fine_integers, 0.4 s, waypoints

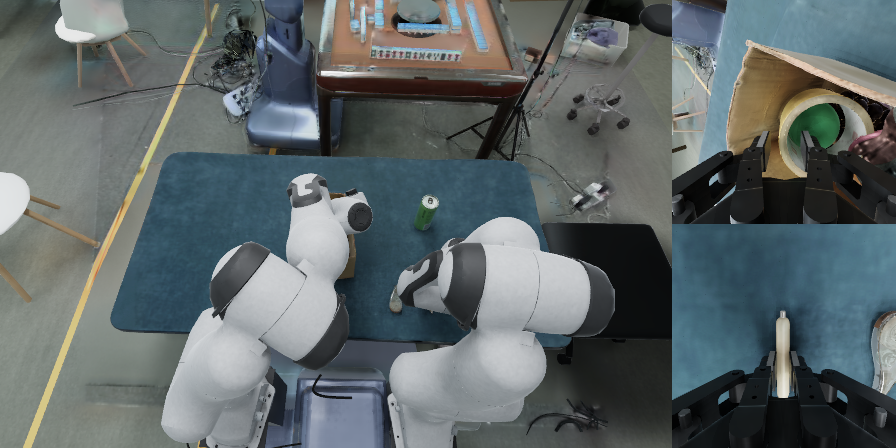R 301 -294 27, 0 0 -100, -4 100 0, 12. L 520 59 136, 52 33 -79, -66 -42 -62, 30. Camera -114 -19 1136, 51 3 -86, 6 -100 0
30056,-29380,2691,-667,31380,54,1207,52021,5930,13559,-22144,12119,-4202,2994

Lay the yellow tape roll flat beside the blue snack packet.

30035,-29377,2684,-637,31394,55,0,52928,6001,12907,-22109,12042,-4171,3017
